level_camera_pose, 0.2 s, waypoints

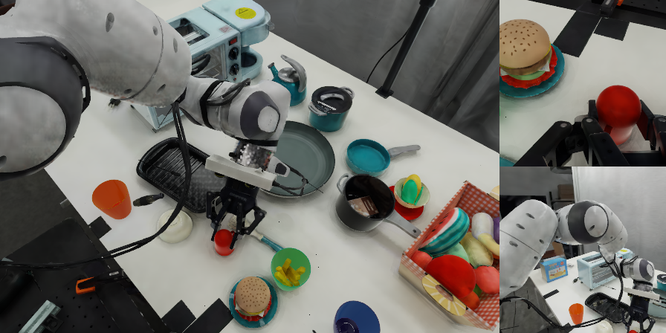R -55 651 274, -32 61 -72, -91 0 40, 41. Camera 688, 0 81 59, 100 0 0
R486663318468561428409500540041

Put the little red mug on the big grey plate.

R487655319468561428409500541001
